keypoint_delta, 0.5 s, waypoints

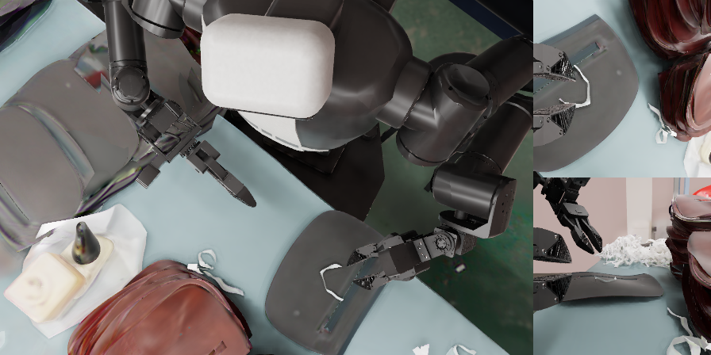R -34 1144 187, 73 24 -64, -18 97 16, 13. L 183 1151 41, -61 77 -21, -34 -1 94, 27. Camera 1264, 0 98 21, 100 0 0

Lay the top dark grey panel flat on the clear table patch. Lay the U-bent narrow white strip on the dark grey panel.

R500500500500496499499505501 L524469484499500499503498491
